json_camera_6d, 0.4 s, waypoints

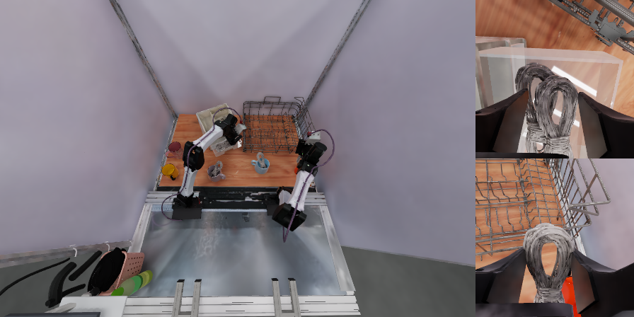R 412 -78 826, 25 -66 71, 96 11 -24, 49. L -37 -134 1006, 38 15 91, 49 81 -33, 60. Camera 936, 2 -47 -88
{"right": {"position": [0.412, -0.078, 0.826], "rotation": [-0.079, -0.744, -0.663, 0.964, 0.111, -0.239], "gripper": 0.049}, "left": {"position": [-0.037, -0.134, 1.006], "rotation": [0.783, -0.575, -0.237, 0.490, 0.805, -0.334], "gripper": 0.060}}

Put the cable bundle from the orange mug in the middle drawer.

{"right": {"position": [0.274, -0.086, 0.812], "rotation": [-0.458, -0.650, -0.607, 0.872, -0.462, -0.163], "gripper": 0.006}, "left": {"position": [-0.059, -0.151, 0.934], "rotation": [0.786, -0.580, -0.213, 0.497, 0.798, -0.341], "gripper": 0.059}}
